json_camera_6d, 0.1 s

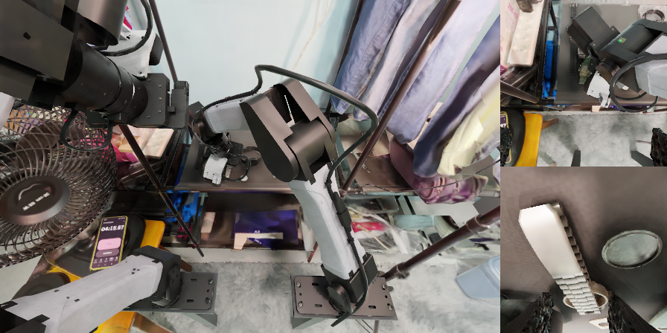R -60 -22 736, 18 30 94, -92 -28 26, 38. L -154 -86 376, 4 0 100, 100 2 -4, 94. Camera 573, -2 -63 -78
{"right": {"position": [-0.060, -0.022, 0.736], "rotation": [-0.341, 0.913, -0.225, -0.924, -0.281, 0.261], "gripper": 0.038}, "left": {"position": [-0.154, -0.086, 0.376], "rotation": [0.023, -1.000, 0.000, 0.999, 0.023, -0.040], "gripper": 0.094}}

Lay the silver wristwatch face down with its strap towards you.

{"right": {"position": [-0.064, -0.026, 0.730], "rotation": [-0.337, 0.913, -0.230, -0.926, -0.278, 0.256], "gripper": 0.037}, "left": {"position": [-0.154, -0.086, 0.376], "rotation": [0.021, -1.000, 0.000, 0.999, 0.021, -0.040], "gripper": 0.094}}
